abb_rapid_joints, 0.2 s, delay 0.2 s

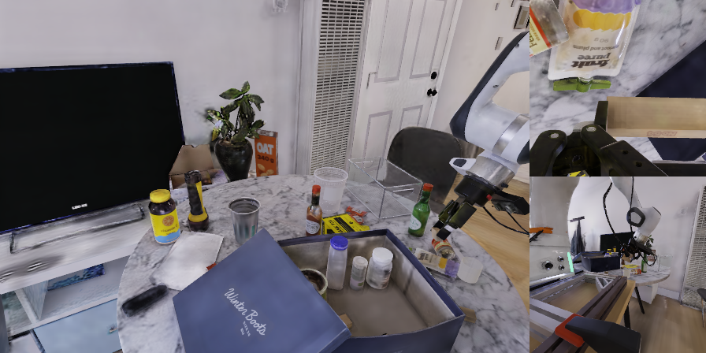R joints -4 22 -33 -138 64 125 -109, 395 -175 109, 24 53 -81, -36 82 43, 75. Camera 254 579 577, 65 -62 -43, -69 -72 0
MoveAbsJ [-4.4,21.8,-33.2,-137.9,64.3,125.2,-109.0], vmax, fine, tool0;
g_MoveTo 75.5;

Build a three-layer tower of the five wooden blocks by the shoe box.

MoveAbsJ [-0.5,23.3,-37.0,-136.5,51.4,115.9,-63.7], vmax, fine, tool0;
g_MoveTo 35.2;
